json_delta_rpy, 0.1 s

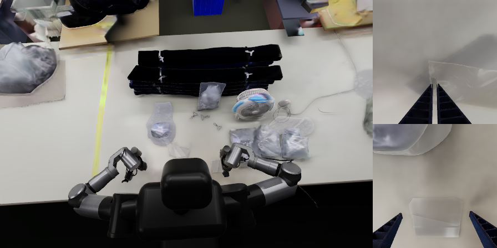R 219 -265 25, 0 0 -100, -100 -3 0, 102. L 253 264 17, 0 0 -100, 52 85 0, 8. Camera 20 -28 1292, 37 -2 -93, -6 -100 -1

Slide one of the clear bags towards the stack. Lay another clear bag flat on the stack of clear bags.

{"right": {"position": {"x": -1.0, "y": 0.0, "z": -3.0}, "grip": 1.00}, "left": {"grip": 0.00}}
